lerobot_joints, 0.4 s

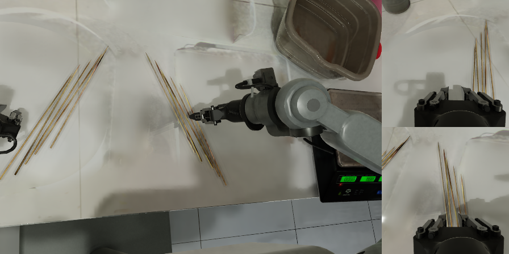R joints 12 21 -57 124 140 -40 52, 380 -145 54, 20 30 -93, 28 -93 -24, 26. L joints 150 0 -99 -131 -95 42 -24, 378 264 74, 48 -22 -85, -40 -92 1, 26. Camera 140 203 841, 24 -38 -89, -9 -93 37
{"right_j1.pos": 11.5, "right_j2.pos": 20.6, "right_j3.pos": -57.0, "right_j4.pos": 124.4, "right_j5.pos": 140.1, "right_j6.pos": -39.9, "right_j7.pos": 51.7, "right_grip.pos": 29, "left_j1.pos": 150.2, "left_j2.pos": -0.4, "left_j3.pos": -99.0, "left_j4.pos": -130.8, "left_j5.pos": -94.9, "left_j6.pos": 41.6, "left_j7.pos": -24.0, "left_grip.pos": 29}

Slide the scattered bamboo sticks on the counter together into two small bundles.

{"right_j1.pos": 27.6, "right_j2.pos": 26.1, "right_j3.pos": -72.4, "right_j4.pos": 123.6, "right_j5.pos": 144.5, "right_j6.pos": -39.8, "right_j7.pos": 58.5, "right_grip.pos": 29, "left_j1.pos": 150.2, "left_j2.pos": -0.4, "left_j3.pos": -99.0, "left_j4.pos": -130.8, "left_j5.pos": -94.9, "left_j6.pos": 41.6, "left_j7.pos": -24.0, "left_grip.pos": 28}
